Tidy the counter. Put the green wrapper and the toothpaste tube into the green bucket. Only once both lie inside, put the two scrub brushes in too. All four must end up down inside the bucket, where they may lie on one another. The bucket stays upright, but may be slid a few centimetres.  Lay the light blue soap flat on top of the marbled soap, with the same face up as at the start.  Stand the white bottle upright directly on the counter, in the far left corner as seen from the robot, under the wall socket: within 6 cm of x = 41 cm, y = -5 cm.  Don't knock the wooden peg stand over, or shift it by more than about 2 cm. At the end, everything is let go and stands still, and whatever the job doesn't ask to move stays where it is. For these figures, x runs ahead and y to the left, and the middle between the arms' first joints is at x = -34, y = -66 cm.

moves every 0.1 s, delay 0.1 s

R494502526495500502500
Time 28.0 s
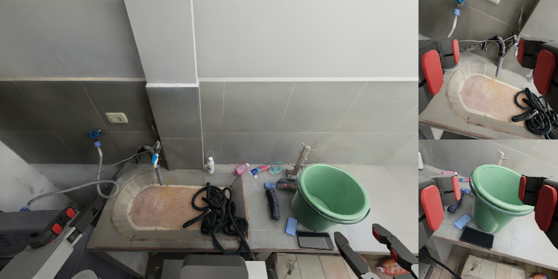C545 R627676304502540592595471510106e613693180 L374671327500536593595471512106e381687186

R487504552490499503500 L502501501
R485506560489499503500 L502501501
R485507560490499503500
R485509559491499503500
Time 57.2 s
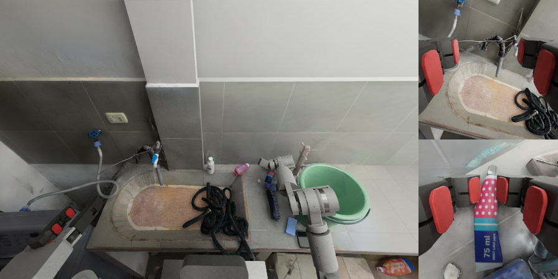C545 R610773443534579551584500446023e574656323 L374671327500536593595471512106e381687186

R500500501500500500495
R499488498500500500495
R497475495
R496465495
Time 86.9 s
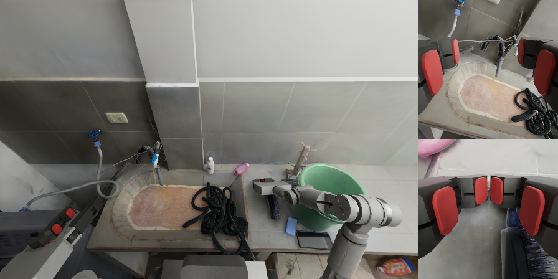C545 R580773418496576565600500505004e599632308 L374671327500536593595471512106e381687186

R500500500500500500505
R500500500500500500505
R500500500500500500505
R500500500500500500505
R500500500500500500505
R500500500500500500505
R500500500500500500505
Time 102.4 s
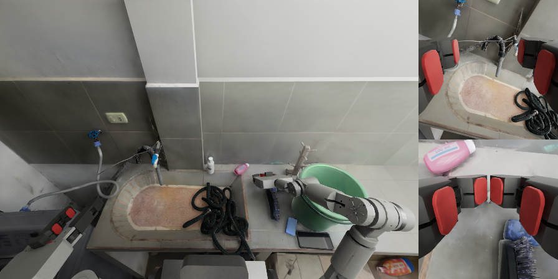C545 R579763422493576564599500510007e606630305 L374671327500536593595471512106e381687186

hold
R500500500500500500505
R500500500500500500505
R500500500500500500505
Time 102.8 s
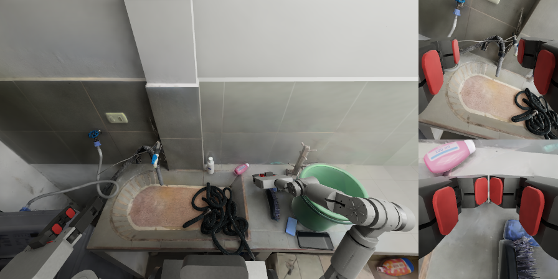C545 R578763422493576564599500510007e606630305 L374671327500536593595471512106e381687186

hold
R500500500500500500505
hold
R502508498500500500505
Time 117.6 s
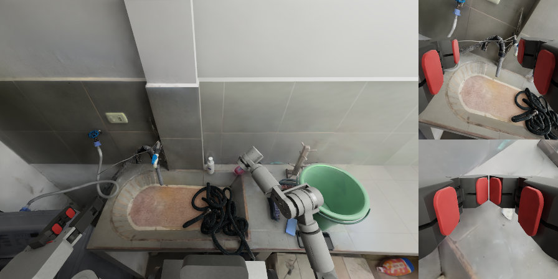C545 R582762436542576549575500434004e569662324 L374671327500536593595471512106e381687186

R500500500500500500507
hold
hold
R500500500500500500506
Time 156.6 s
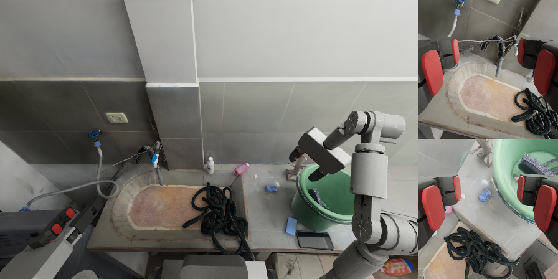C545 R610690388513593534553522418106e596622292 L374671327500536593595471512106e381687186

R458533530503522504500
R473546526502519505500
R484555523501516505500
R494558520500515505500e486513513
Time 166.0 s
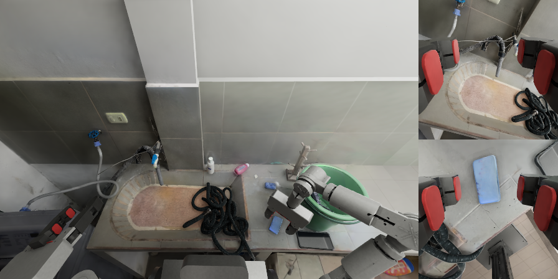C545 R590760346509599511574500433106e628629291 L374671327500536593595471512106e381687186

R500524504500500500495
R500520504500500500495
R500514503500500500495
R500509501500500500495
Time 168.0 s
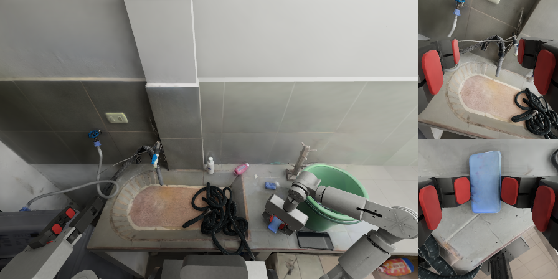C545 R591773348510599510574500433027e630633298 L374671327500536593595471512106e381687186

R500465500
R500461500
R500477500
R500494499
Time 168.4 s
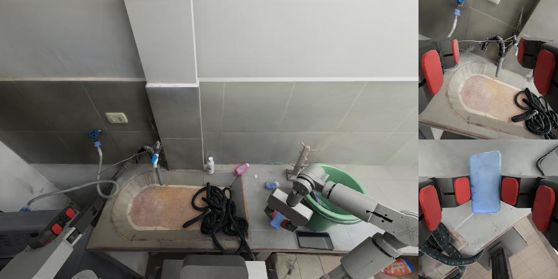C545 R590759349509599511574500433027e630631293 L374671327500536593595471512106e381687186

hold
hold
hold
hold
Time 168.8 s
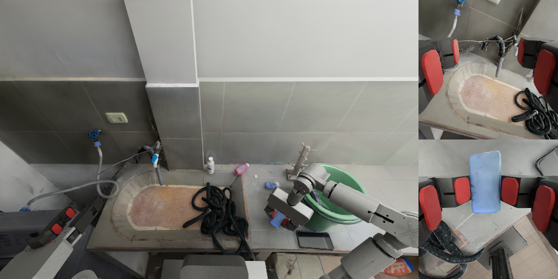C545 R590758349509599511574500433027e629631293 L374671327500536593595471512106e381687186

hold
R498499510500495498505
R496498519499489496500
R493496534498480494500
R491495546497474492500
R493496551496472493500
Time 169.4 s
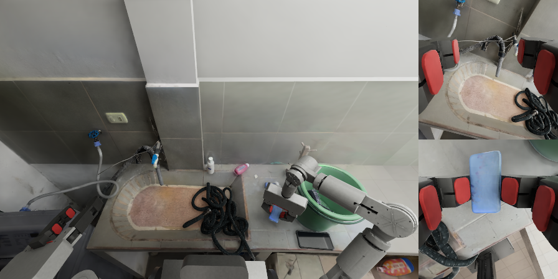C545 R588757360514598511587493451027e623633301 L374671327500536593595471512106e381687186

R496496551496471495500
R501498549496470497500e483518524
R504500549496470499500e488520523
R508501549497471502500
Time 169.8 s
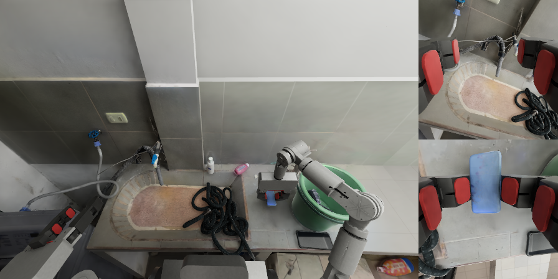C545 R587755382514598513599486495027e614641314 L374671327500536593595471512106e381687186

R512502548497471504500
R516508545498471507500
R517513542498472509500
R515522531499480507500
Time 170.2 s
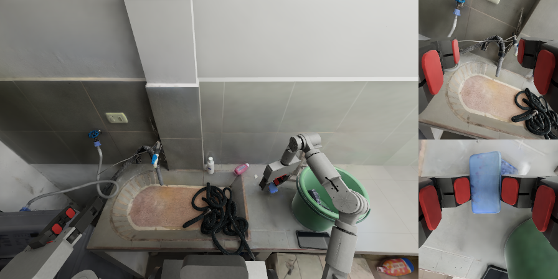C545 R593756404501599514592494539027e615654324 L374671327500536593595471512106e381687186

R511532520499487505500
R505523509499493503500
R500514501e503499499
R499507500e503491497
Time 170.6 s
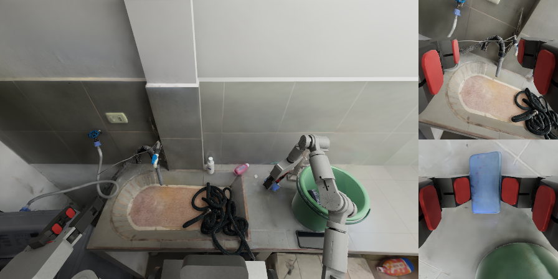C545 R598766410493599511584500555027e615668331 L374671327500536593595471512106e381687186

R499503501
hold
hold
hold
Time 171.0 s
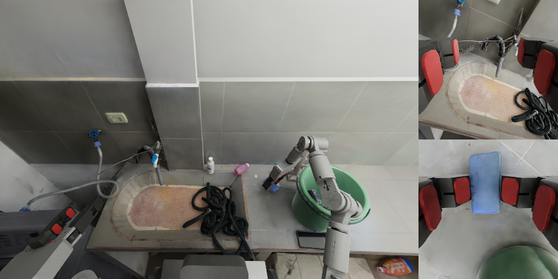C545 R597767410492599512583500555027e615666330 L374671327500536593595471512106e381686186

hold
R500500501500500500540 L522506515493503501500
R500500500500500500540 L544511530485506502500
R500498500500500500540 L551516535484506502500e496423524
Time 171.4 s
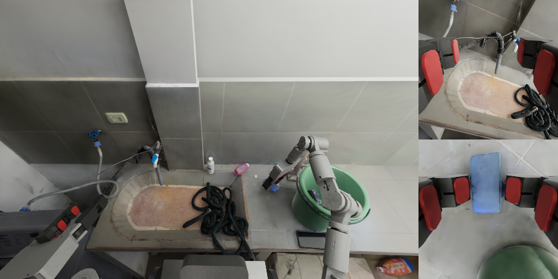C545 R597767411492599512584500555048e615666330 L381672331502543590596473510106e382677188

R500497500500500500540 L550518535486505502500e494430531
R499494500500500500533 L548520535488505502500
R500491500500500500519 L548521535489505502500
R500485500e491495500 L548522535492505502500
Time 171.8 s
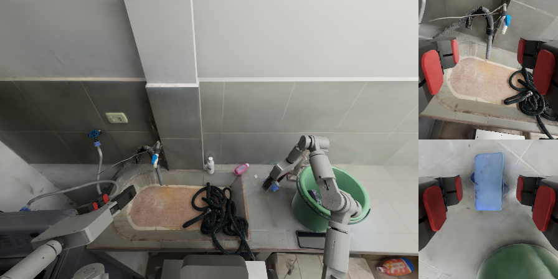C545 R597765410492599512584500554106e614666330 L402679346507560580597479508106e384648200

R499480500e487497502 L547523535494504502500e508457539
R495474495501500501500 L547524534495504502500e506461541
R491471488502500501500 L547525534496505502500
R487468485504500502500 L546526534497505502500
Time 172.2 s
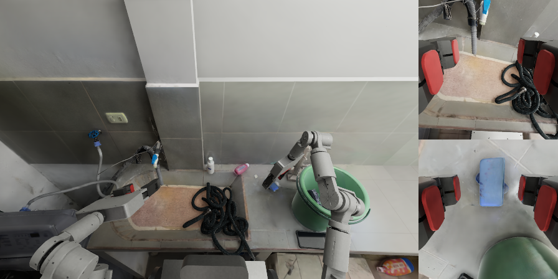C545 R596756409492599512584500555106e613660328 L423688361510566574598482503106e390631216

R484467484506500503500 L546527534498504502500
R486472487506500503500 L546526534499504502500e522478543
R489477490504500503500 L546526534500504502500e521481546
R495488495 L546526534500504503500
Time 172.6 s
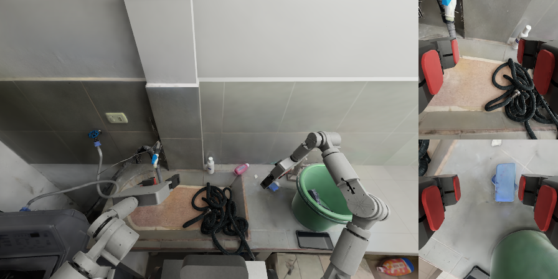C545 R589744402488597519584500555106e622646316 L443699376512568572599485497106e402621233

R499497499 L546527534499504503500
L546526535499503503500
L545526535499503504500
L546525536499503504500e533505553
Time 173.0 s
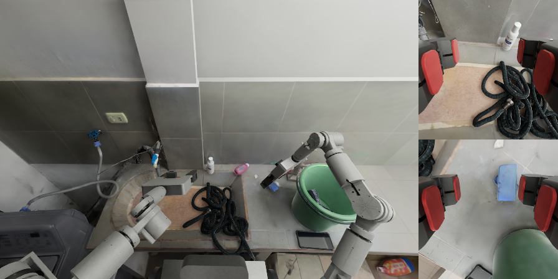C545 R589742401487597520584500555106e623644314 L463709390513569571599490492106e419618252

L545526536498502504500e530510556
L543527538498502505500
L541527538498501505500
L536529538498501505500
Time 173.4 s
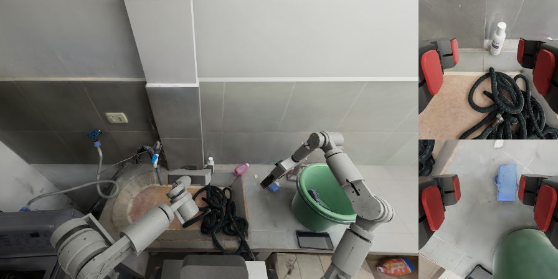C545 R589742401487597520584500555106e623644314 L483719407511571570599496488106e433623274

L530530540498500504500e513531565
L517527533e500525556
L506522528
L501514513
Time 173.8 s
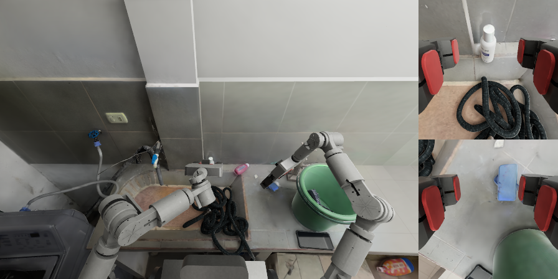C545 R589742401487597520584500555106e623644314 L494729420508572568599500488106e440634295

L500504503
hold
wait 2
L504507506500499500495
L507513512500498500495
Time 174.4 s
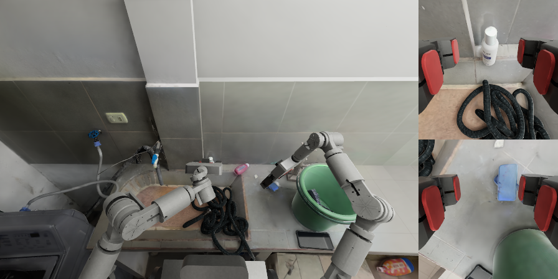C545 R589742401487597520584500555106e623644314 L494732425507572569599500489100e440637301

L507515514500498501495
L506515514500498501495
L504515513500498500495
L504514512500498500495
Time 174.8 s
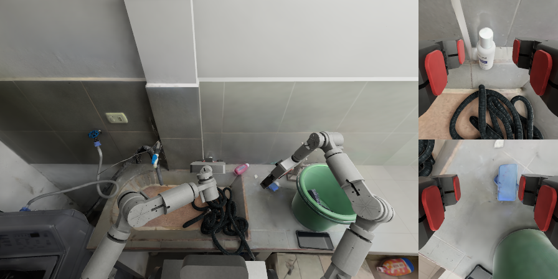C545 R589742401487597520584500555106e623644314 L497738430505572569600500492085e440645312

L502512512499499500495
L498510513500500501495
L497508510500500501495
L497506508500500500495
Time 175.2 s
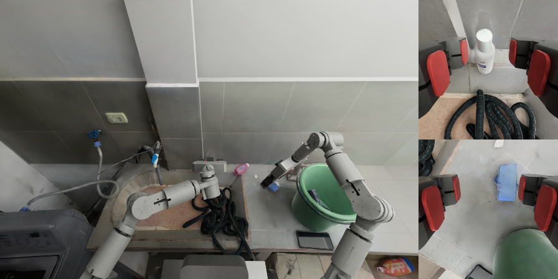C545 R589742401487597520584500555106e623644314 L498742435504572569600501493072e439653319

L497504505500500500495
L497502503500500500495
L498501501500500500495
L499501501500500500495e504499496
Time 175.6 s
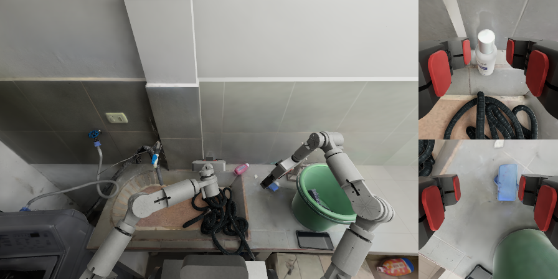C545 R589742401487597520584500555106e623644314 L497743437504573569600500494061e438655321

L500502501500500500495e504500497
L500502502500500500495
L500502502500500500495
L500502501500500500495
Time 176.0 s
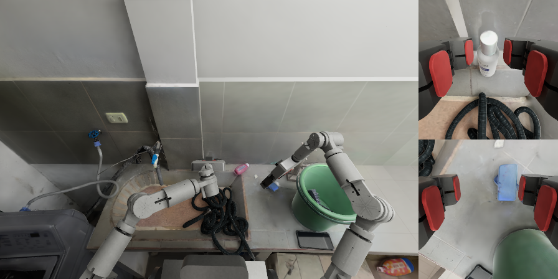C545 R589742401487597520584500555106e623644314 L496744438504572569600501494052e439655320

L500502501500500500495
L500502501500500500495
L500501501500500500495
L500500500500500500495
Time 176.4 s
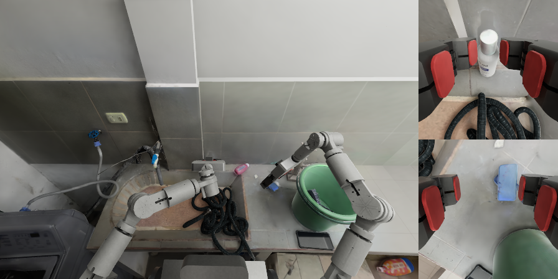C545 R589742401487597520584500555106e623644314 L497745438504573569600500494040e439655321

L500500500500500500495
L500499500500500500495
L500500500500500500495
L500500500500500500495
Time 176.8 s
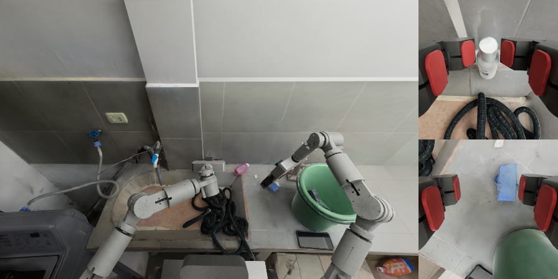C545 R589742401487597520584500555106e623644314 L497745438504573569600500494028e439655321

L500500500500500500495
L500500500500500500495
L500500500500500500495
L500500500500500500495
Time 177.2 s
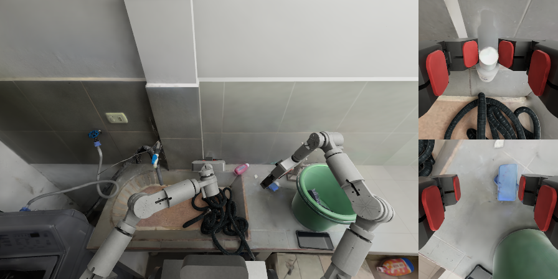C545 R589742401487597520584500555106e623644314 L497745438504573569600500494014e439655321

hold
hold
hold
L500490490500500500507
L500481479
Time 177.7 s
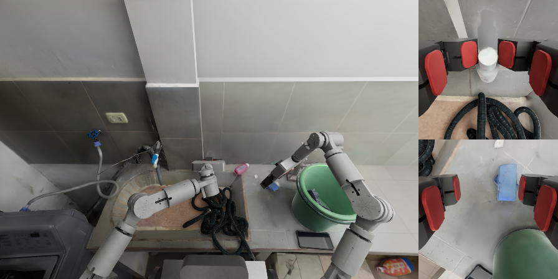C545 R589742401487597520584500555106e623644314 L497745437504573568600500494011e438654320

L496477466
L492477457
L478475461500502500500
L467476466500504500500
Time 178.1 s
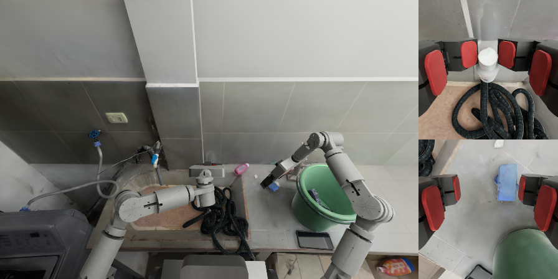C545 R589742401487597520584500555106e623644314 L494737422505573568600501492010e431641312

L462474471501504500500e455460469
L461475472501504500500e455466467
L462476472500504499500
L462476472500504499500
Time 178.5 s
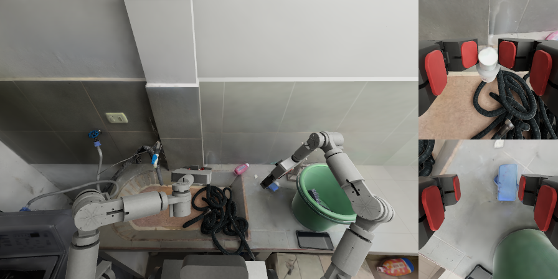C545 R589742401487597520584500555106e623644314 L477727409509573568599501486010e413625301

L469481479501503500500
L479486485501503500500
L490492493
L498497498e499498494
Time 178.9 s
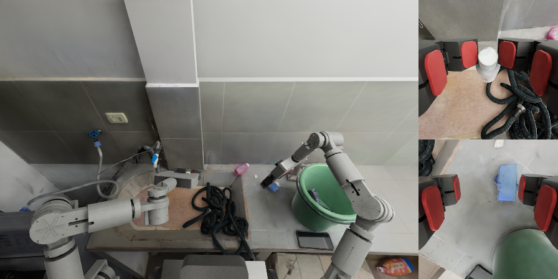C545 R589742401487597520584500555106e623644314 L465721401512573567598501482009e397619292

Le503498496
hold
hold
hold
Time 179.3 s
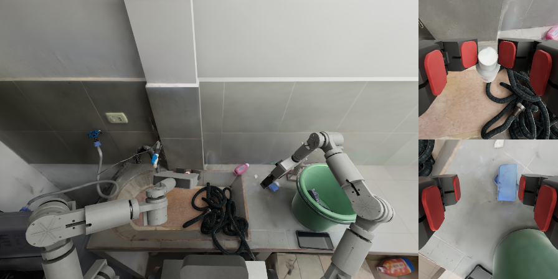C545 R589742401487597520584500555106e623644314 L466720400512573567598500482009e396619291

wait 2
L481492493495497502505
L463483486491495504500
L451478482493494503500
L447477479496494502500e478493472
L444476482498494501500e477493465
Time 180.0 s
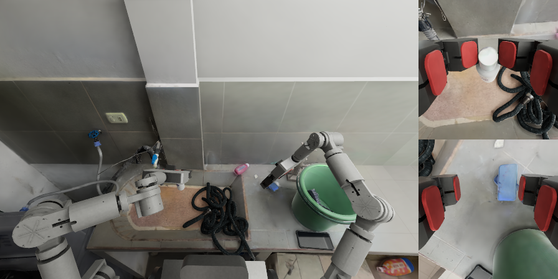C545 R589742401487597520584500555106e623644314 L450713394504579561599503488009e388619289

L444475485500493500500
L443475493500494499500
L442477499500495500500
L442479509500495500500e478505487
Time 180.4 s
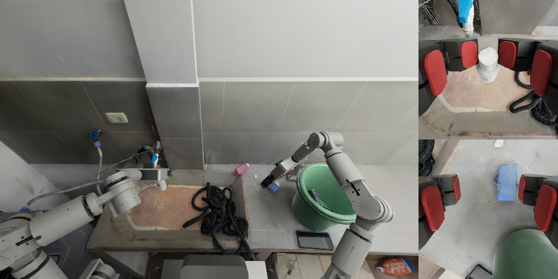C545 R589742401487597520584500555106e623644314 L425702390499580560600504497009e377618278

L443480517500495500500e483505494
L445481524500496500500
L447483529500496500500
L450484534500496499500
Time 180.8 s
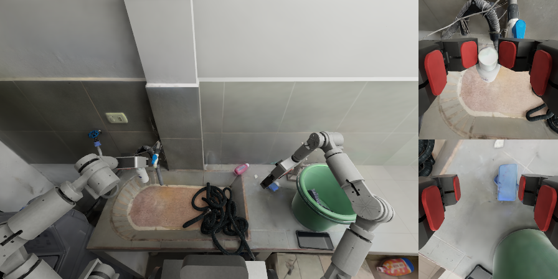C545 R589742401487597520584500555106e623644314 L403694397495580560600504503008e369621277

L452485537500497500500
L453488539500497500500
L454490540500497500500e512506532
L454495542500497500500e517508535
